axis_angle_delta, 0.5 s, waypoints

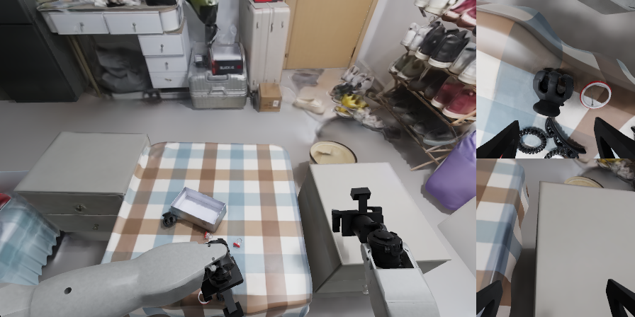R 539 -293 188, 81 -8 -58, 1 -99 15, 90. L 350 96 82, 0 -1 -100, -42 91 -1, 64. Base. Camera 157 57 830, 68 0 -73, 1 -100 2

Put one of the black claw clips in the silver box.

right position: 0.0 0.0 0.0; rotation: 0.83 -0.28 0.48 0.1; gripper: 8.9
left position: -0.9 -0.3 -1.2; rotation: -0.01 0.01 -1.00 8.4; gripper: 6.5
